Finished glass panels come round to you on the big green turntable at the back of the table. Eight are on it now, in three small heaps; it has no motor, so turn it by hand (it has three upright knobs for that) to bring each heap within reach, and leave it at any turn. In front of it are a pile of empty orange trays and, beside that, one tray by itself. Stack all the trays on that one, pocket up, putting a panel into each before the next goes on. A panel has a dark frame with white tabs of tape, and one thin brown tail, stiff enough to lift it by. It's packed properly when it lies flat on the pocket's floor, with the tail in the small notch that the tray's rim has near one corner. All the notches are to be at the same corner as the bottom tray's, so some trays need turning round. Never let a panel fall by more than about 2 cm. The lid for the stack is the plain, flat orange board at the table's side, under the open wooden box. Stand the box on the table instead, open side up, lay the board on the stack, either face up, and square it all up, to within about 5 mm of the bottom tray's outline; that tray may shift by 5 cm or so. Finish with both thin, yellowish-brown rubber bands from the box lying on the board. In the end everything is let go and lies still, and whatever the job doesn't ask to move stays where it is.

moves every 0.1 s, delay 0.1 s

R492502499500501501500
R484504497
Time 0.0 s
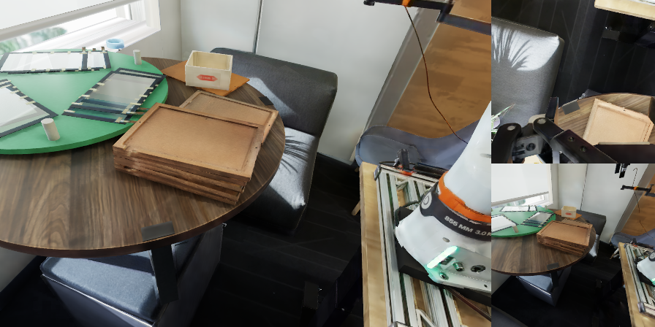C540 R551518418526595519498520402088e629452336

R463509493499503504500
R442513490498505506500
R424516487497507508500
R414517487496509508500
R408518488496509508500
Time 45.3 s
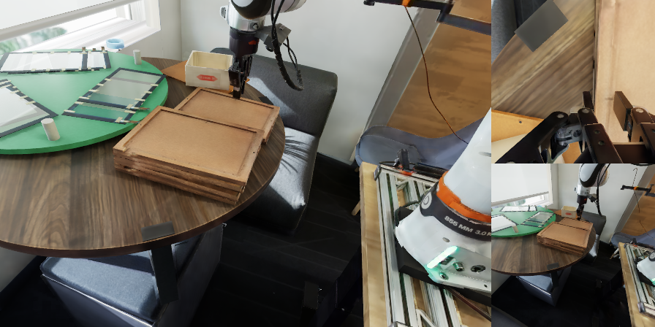C540 R508589433501600501471501404028e583462364

R500506498
R500504498
R500502498
R500501498
R500501498
R500501498
R500501498
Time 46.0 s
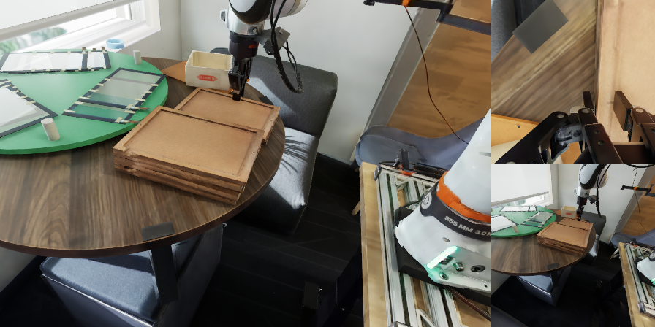C540 R508591433501600501471501404028e582462365

hold
hold
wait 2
R499499499499500500472
R500499499500500500472
R500499500500500500474
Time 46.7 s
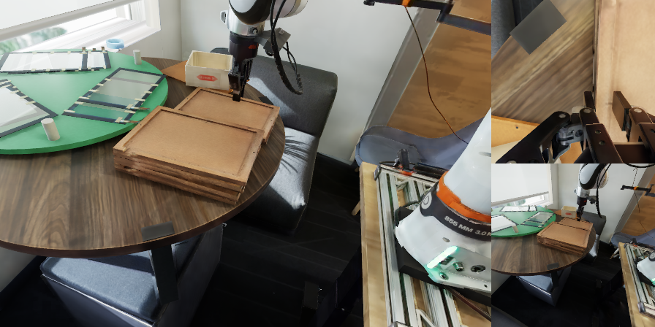C540 R507591433500600500470500404016e582462365

R501499501500500500484
R501500500500500500488
R501500500500500500488
R501500500500500500488
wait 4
R501494500
R501489500
R501483500
R501478500
R501478500
R501479500
R502481499
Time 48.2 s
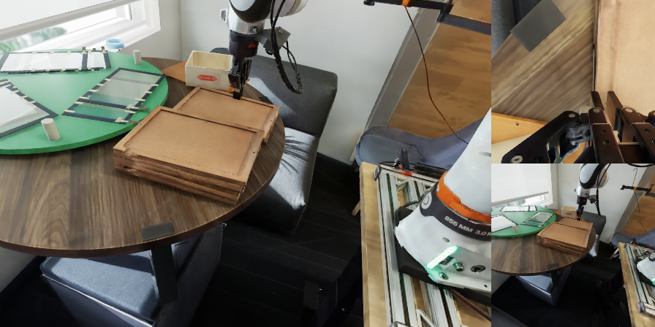C540 R507590433500600501470500405012e583462364

R502482499
R502483499
R502483499
R501485499
R500489500
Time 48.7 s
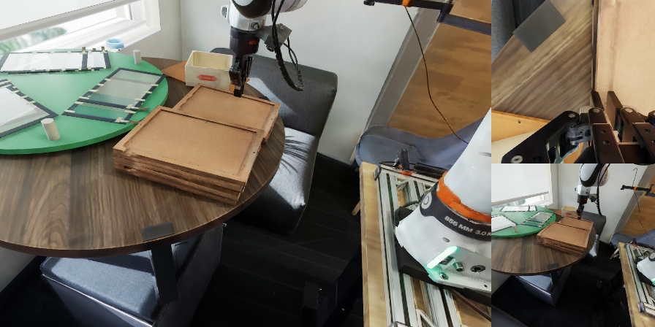C540 R508586432500600500470500405012e584461364

R499494501
hold
R499503502
R499504502
R499504502
R499505502499499499490
R499507502
R498509503498498500490
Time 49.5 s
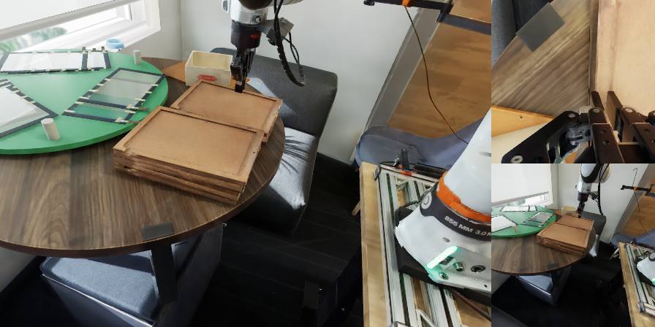C540 R508585432500600499471499404012e585461363

R497511504497498501490
R497511503497499501490
R496511503497500502490
R494509501498501502490
R493509501498501503490
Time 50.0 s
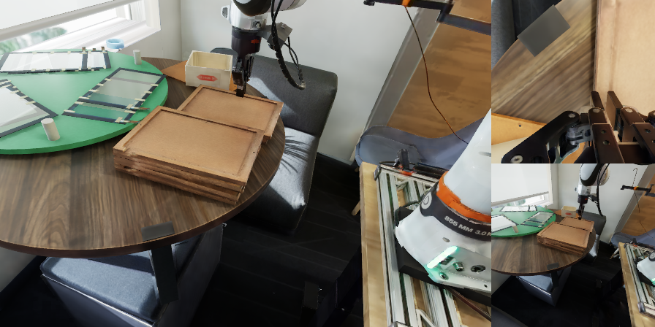C540 R509589433502600498473498404012e583462364

R493509500499501503490
R493509500499501503490
R493508500499501503490
R493508501499501503490
R493507501499501503490
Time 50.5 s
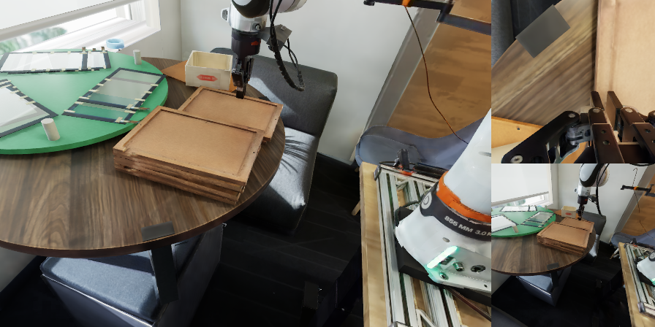C540 R509590433502600497473498404012e583462365

R493507501499501503490
R493506501499501503490
R493506501
R494504501
R495503501
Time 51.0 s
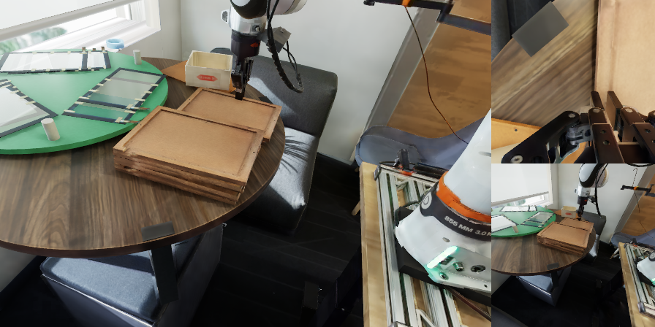C540 R508591433500600496473496404012e582463366

R497502501
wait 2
R501502500
R501502499
R501502499
R501502499
R501502499
R501502499
R501502499
R501502499
R501501500
R501502499
R501501499
R501501499
R501501499
R501501499
R501499499
R501497499
R500496500
R498496500
R496497501
R494498501
R494498501
R494498501
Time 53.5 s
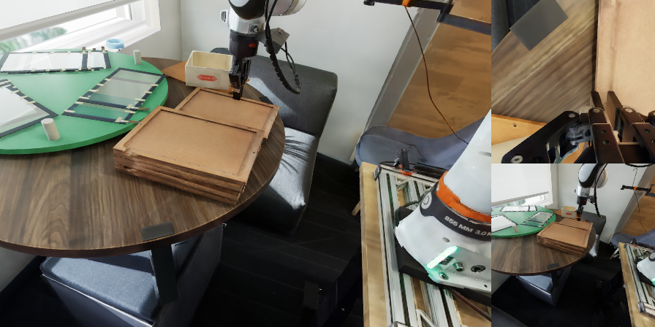C540 R507591433499600496473496404012e582463366

R495498501
R496498501
R497498501
R498498500
R500498500
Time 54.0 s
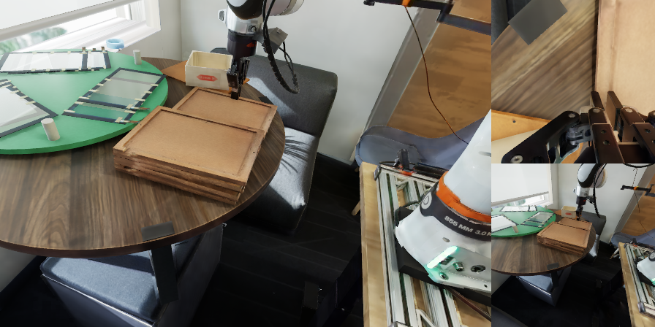C540 R506591433499600497472496404012e581463366

R500498500
R501498499
R501498499
R501498499
R501498499
R502498499
R502498499
R502498499
